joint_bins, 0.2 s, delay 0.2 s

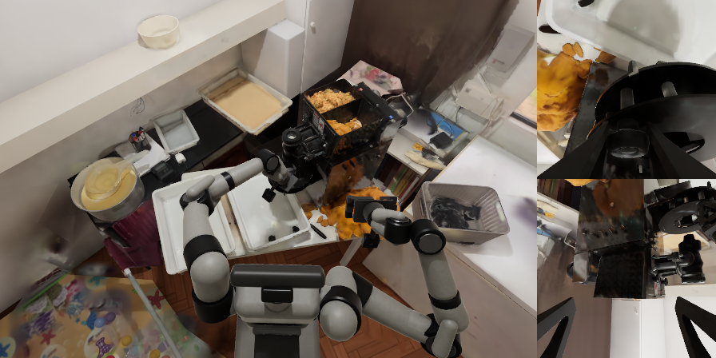R joints 49 77 126 -137 16 -68 -81, 279 -258 561, 77 -3 -63, 2 100 -2, 89. L joints -62 17 -63 -80 -95 -60 -21, 494 -38 298, 26 -24 -93, 66 75 -1, 33. Camera -146 0 1324, 54 4 -84, 3 -100 -2

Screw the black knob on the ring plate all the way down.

128 128 128 128 128 128 128 253 127 127 126 129 123 129 132 64
